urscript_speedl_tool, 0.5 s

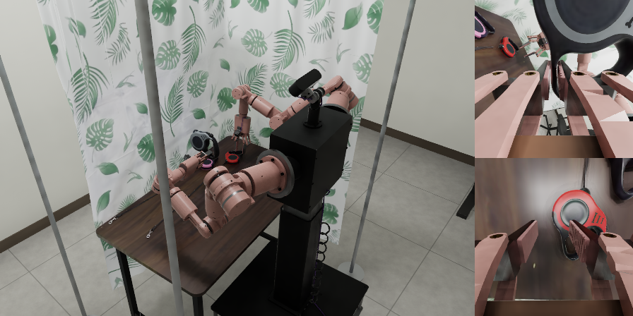R 15 1217 1855, -7 98 -17, -81 4 58, 41. L -129 1039 1550, 54 9 84, 36 -92 -13, 9. Camera 1295, 0 56 83, 100 0 0

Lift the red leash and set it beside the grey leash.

speedl(in_tool([-0.071, 0.024, 0.000, -0.04, -0.32, -0.30]), a=5) # right
rq_move(123) # right
speedl(in_tool([0.000, 0.000, 0.000, 0.00, 0.00, 0.00]), a=5) # left
rq_move(255) # left
